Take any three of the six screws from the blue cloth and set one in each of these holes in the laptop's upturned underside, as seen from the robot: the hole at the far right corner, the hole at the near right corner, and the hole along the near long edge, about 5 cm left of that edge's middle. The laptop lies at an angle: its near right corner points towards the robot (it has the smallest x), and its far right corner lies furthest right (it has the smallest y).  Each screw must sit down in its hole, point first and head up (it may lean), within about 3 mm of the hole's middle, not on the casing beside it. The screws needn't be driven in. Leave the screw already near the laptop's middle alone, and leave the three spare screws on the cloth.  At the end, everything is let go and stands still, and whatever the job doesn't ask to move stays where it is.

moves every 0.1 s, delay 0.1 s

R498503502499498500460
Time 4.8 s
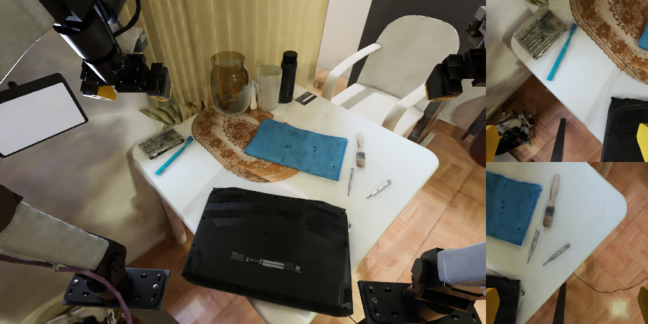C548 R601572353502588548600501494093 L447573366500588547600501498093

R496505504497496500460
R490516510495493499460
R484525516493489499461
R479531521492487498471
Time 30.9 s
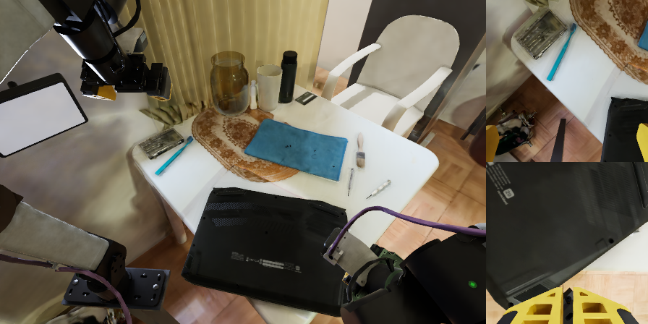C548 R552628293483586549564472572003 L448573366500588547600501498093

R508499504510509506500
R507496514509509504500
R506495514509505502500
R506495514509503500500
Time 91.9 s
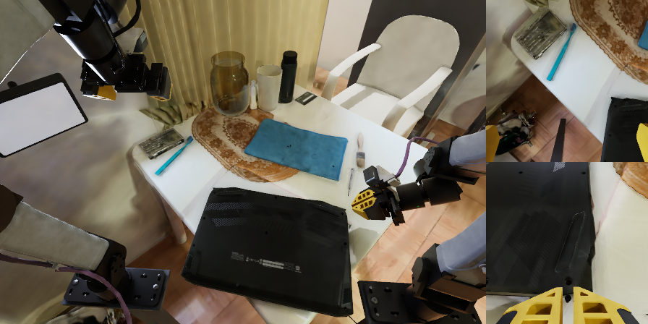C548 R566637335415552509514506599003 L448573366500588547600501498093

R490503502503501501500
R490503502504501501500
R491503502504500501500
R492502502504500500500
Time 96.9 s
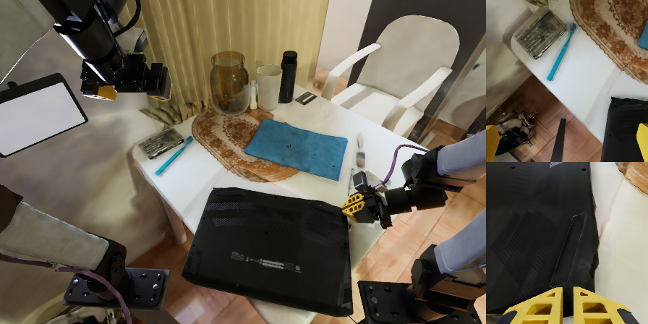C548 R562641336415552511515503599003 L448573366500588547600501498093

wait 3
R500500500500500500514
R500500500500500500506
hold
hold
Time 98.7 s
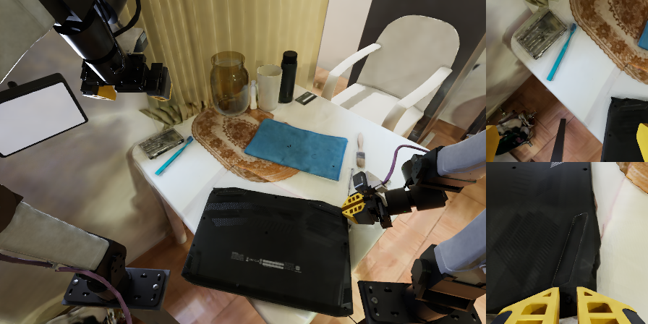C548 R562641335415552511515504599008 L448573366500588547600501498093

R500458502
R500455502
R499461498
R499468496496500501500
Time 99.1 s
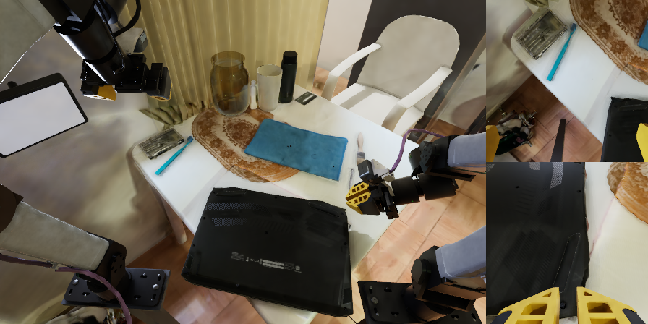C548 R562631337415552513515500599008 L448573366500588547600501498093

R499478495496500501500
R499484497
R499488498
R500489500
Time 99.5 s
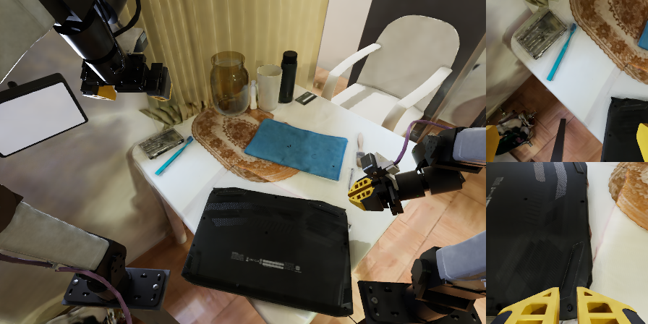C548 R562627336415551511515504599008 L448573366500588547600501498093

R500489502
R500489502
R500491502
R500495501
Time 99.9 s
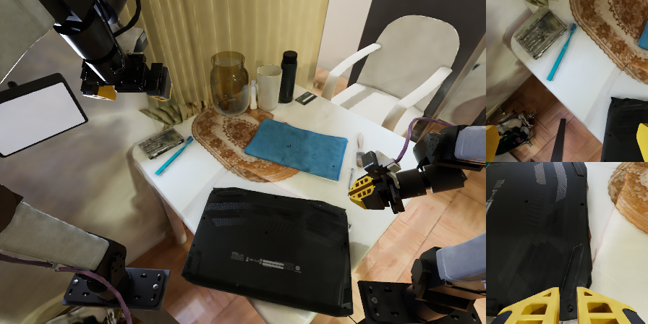C548 R562625336415552511515503599008 L448573366500588547600501498093

hold
hold
hold
hold
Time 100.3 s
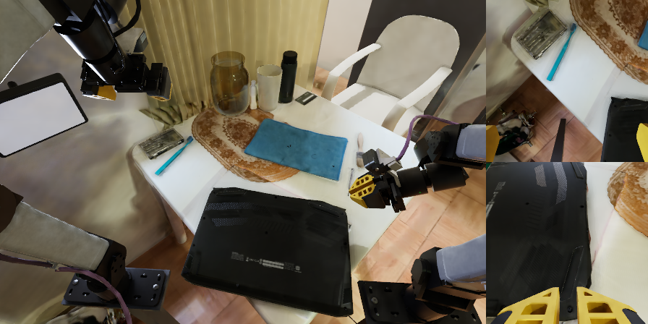C548 R562624336415552511515504599008 L448573366500588547600501498093

hold
hold
hold
hold
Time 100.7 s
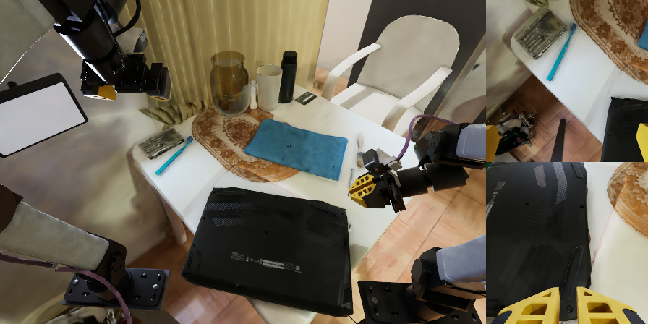C548 R562624336415552511515503599008 L448573366500588547600501498093

hold
hold
hold
hold
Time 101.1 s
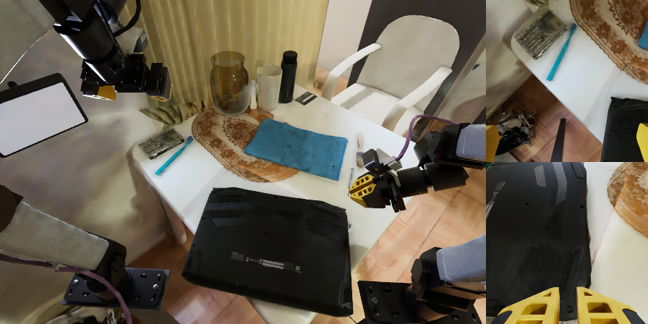C548 R562624336415552511515503599008 L448573366500588547600501498093

hold
hold
hold
hold
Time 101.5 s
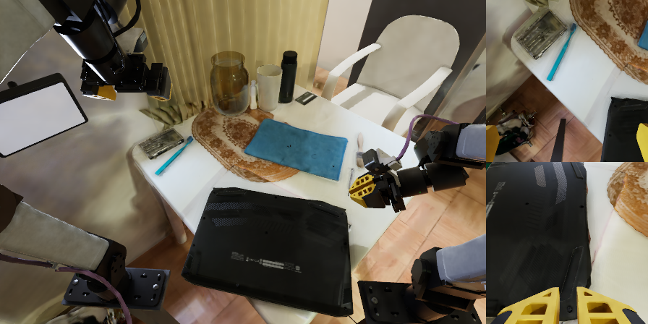C548 R562624336415552511515503599008 L448573366500588547600501498093

done
